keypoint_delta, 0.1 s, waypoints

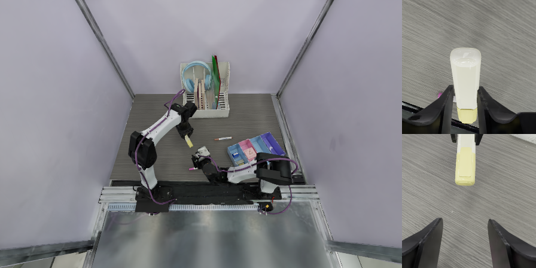R -49 838 358, -50 15 85, 86 -2 51, 47. L -114 827 469, -12 97 19, 87 1 49, 22. Camera 966, -3 86 50, 100 3 0

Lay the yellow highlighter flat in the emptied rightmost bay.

R496501502499492502508495504 L501499501480500489518501510
